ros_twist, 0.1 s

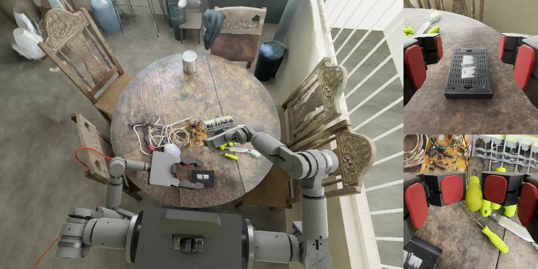R 551 -71 98, 36 21 -91, 49 -87 0, 2. L 321 -9 91, 3 -91 -41, -100 -2 -3, 106. Camera 28 -24 1317, 40 2 -91, 8 -100 1

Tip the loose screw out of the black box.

right_twist: {linear: {x: 0.002, y: 0.001, z: -0.008}, angular: {x: 0.00, y: 0.00, z: 0.00}}
right_gripper: {position: 0.000}
left_twist: {linear: {x: 0.000, y: 0.000, z: 0.000}, angular: {x: 0.00, y: 0.00, z: 0.00}}
left_gripper: {position: 0.106}
